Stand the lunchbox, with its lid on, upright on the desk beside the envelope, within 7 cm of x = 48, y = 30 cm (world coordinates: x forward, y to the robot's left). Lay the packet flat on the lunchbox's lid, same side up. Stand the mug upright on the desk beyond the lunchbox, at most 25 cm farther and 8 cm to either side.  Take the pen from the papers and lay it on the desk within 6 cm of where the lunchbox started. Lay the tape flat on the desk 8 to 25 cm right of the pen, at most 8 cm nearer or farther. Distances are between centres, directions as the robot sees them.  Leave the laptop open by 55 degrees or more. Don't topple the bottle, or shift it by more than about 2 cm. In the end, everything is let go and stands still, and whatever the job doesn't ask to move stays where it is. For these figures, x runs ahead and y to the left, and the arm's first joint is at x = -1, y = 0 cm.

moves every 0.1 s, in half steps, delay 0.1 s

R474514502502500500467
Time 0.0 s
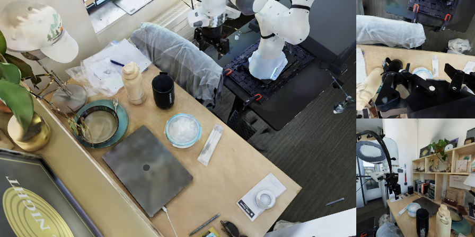C564 R532725436505600491578491439085e632644503

R448528505502500502467
R421540507504500502470
R429534507504498502479
R420536505506496502488
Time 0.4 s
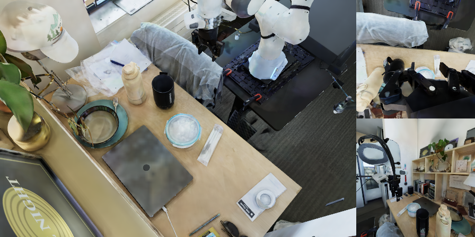C564 R527729436505599491578491438060e628643500

R414538500506496504500
R402542498508496505500
R422532499506496504500
R420536491508496503500
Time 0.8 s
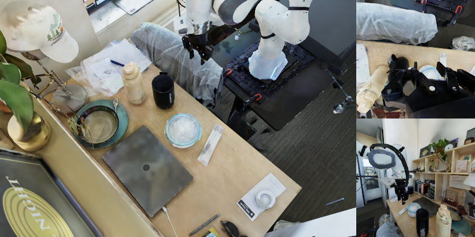C564 R517734436504600492578492438052e619639494

R419538483506494504500
R410542474506494504500
R429534479504496502500
R430536469504496502500
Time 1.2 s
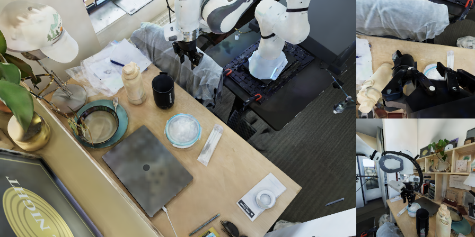C564 R508740434503600496578495438052e610638486

R429538457
R423542445502496502500
R439534456
R443544454
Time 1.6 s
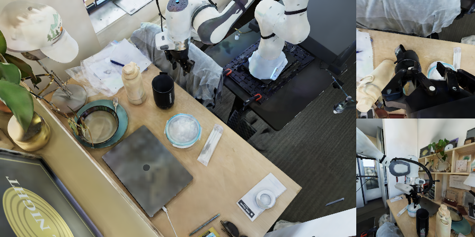C564 R500744430502600498579497439052e602637479

R447554452502498502500
R447562448
R459548459
R470552470
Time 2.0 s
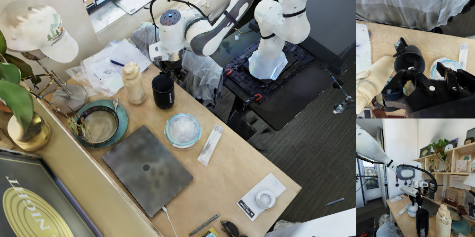C564 R493753423501600500579499439052e592639471

R479550481
R487548487
R491540489
R495536492
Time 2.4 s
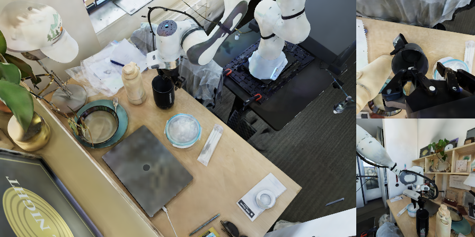C564 R490760421501600501579500439052e587641465

R498530494
R502528496
R504526496
R504524496
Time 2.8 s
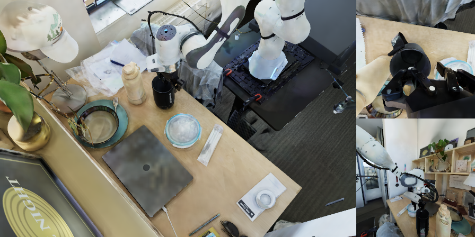C564 R490764421501600502579500439052e585642463

R504524496
R504524496
R504520496
R504514496
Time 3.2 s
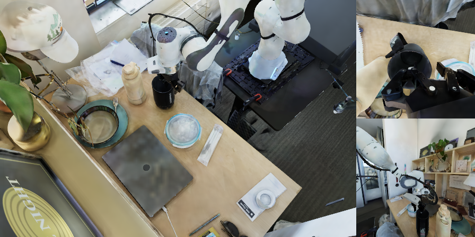C564 R490767421501600502579500439052e584642463

R504508496
R502504496
R502504496
R504504496
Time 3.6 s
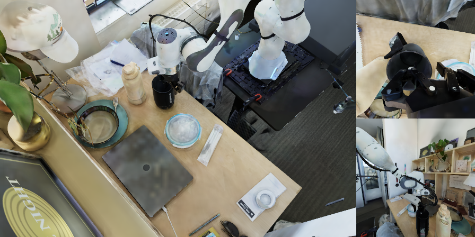C564 R490768421501600501579500439052e584643462

R504502498
hold
hold
R502496500
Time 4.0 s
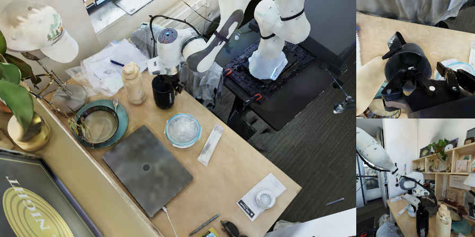C564 R491769421501600500580499440052e584643462

R502496500
R502496500
R502496500
R502496500
hold
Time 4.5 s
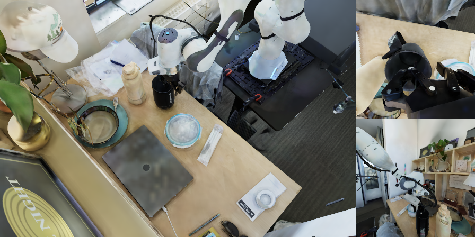C564 R490769421501600500580499440052e584642462

hold
hold
hold
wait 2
R500500502502500500460
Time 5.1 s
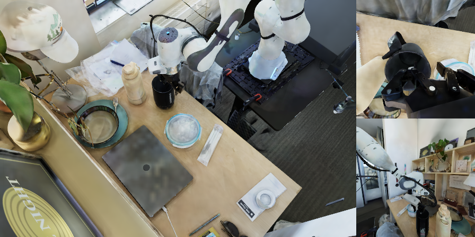C564 R491768421500600499580499440052e584642463

R500500502502500500460
R500500502502500500460
R500500502502500500460
R500500502502500500469
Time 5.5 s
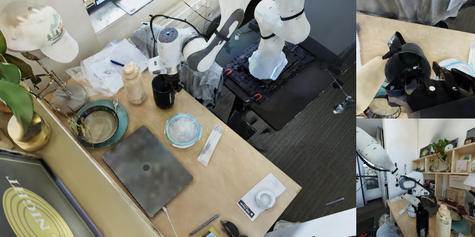C564 R491768421500600499580499440027e584642463

R500500502502500500478
R500500502502500500487
R500502502502500500493
R500502502502500500493
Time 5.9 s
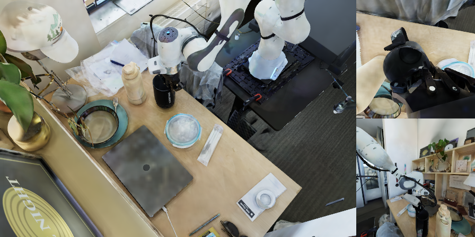C564 R491768420500600499580499440008e585642463

R500502502502500500493
hold
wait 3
R500454502502498500493
R500408502
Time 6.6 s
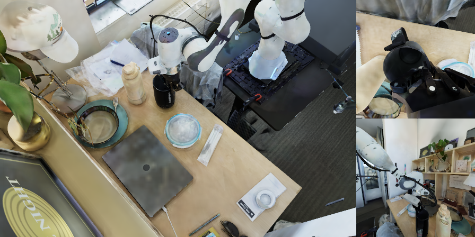C564 R491768420500600500580500440008e585642463

R503362490500492500493
R506328476498486500493
R506362476498488502493
R517374453498484502493
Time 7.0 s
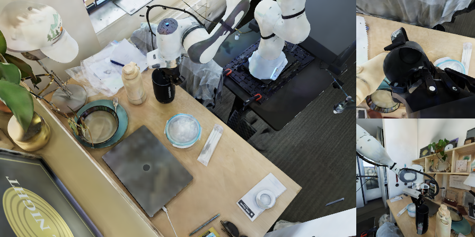C564 R491753420501600501582500443008e590640467

R526386436498480500493
R533406418500480498493
R534420408500480500493
R532436408500482500493
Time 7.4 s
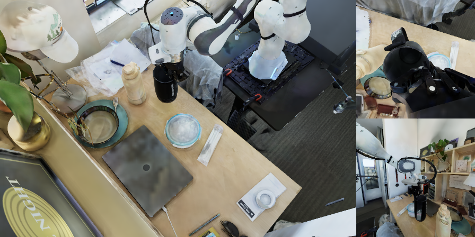C564 R496738412500600500587500450008e595639470

R522454433500488500493
R522466433500490500493
R523474427500490500493
R528478414500488498493
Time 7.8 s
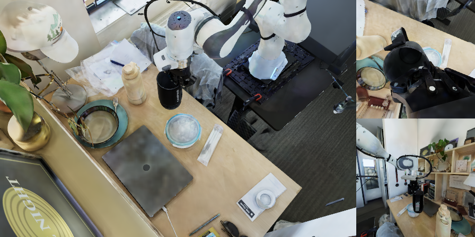C564 R501733401500600500590500457008e596639469

R521482425500492498493
R521488419500492498493
R522494415500492498493
R526496404498490498493
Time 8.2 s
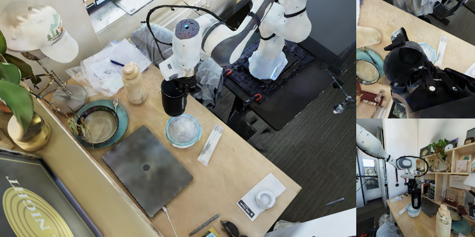C564 R505732393499600501592501461008e596639467

R521496419498492498493
R522496413498494498493
R524498409498494496493
R527498400498492496493
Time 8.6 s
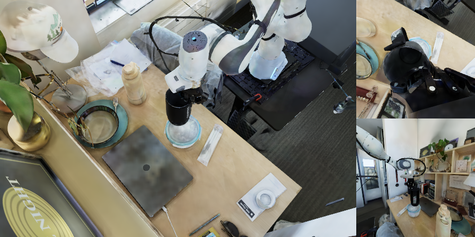C564 R510733381499600501594502466008e595640463

R522498413498494496493
R524500409498494496493
R528500408496492496493
R533500398496492496493
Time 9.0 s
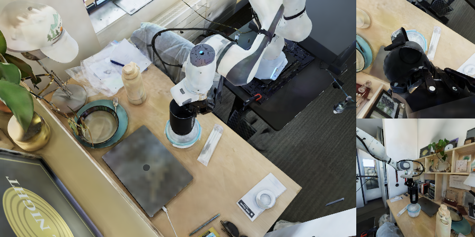C564 R514734371498600502595502470007e593641458

R526498413496494494493
R528498410496494494493
R530500406498492494493
R535502396498492494493
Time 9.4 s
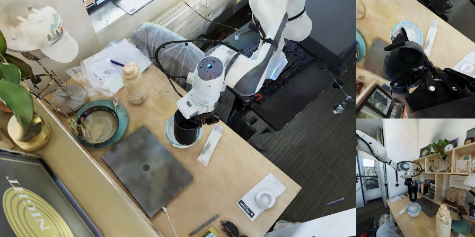C564 R519735360498600501597503474007e592643453

R530500412498494494493
R530502408498494494493
R530504406498492494493
R535504398498492494493
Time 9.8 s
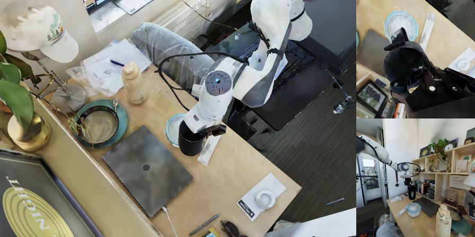C564 R524737349498600501598503478007e590645447

R530502414498494494493
R532506410498494494493
R532510408498492494493
R535512398498490494493
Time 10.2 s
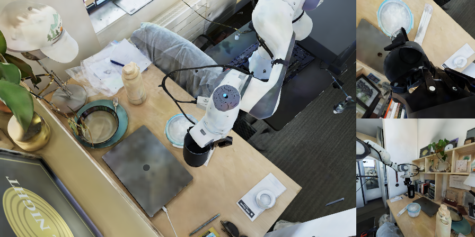C564 R528738339498600501598502482007e589649440

R530510414498492494493
R530518412498492494493
R530524412498490496493
R534530404500490496493
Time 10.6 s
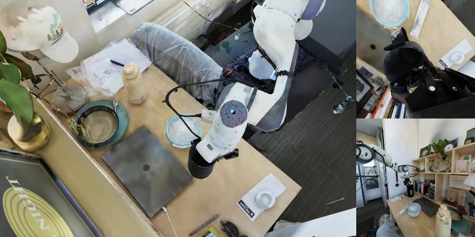C564 R533741328498600500599502487007e587653434

R529524420500492496493
R527536422500490496493
R523546423500488496493
R525556421500486498493
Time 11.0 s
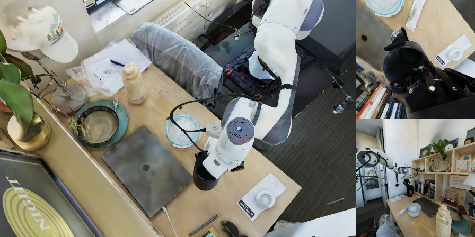C564 R538746318499600500600501491007e586659427

R518546435500488498493
R514556445500488498493
R507558454498488500493
R503558460498486500493
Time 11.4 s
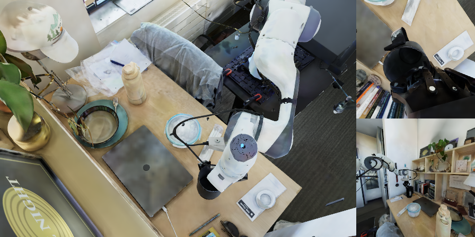C564 R541754312500600502600500495007e585665421

R500554462496486500493
R500546464496486500493
R500530468496490502493
R500524472496492502493
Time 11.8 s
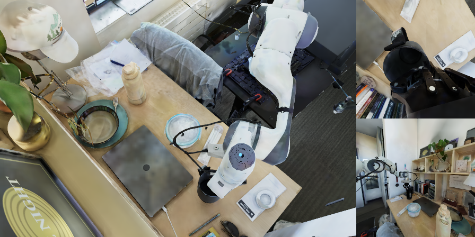C564 R541762310501600503600499498007e584669418

R500520474496492502493
R500520476494492500493
R500522476494494500493
R499524478494494500493
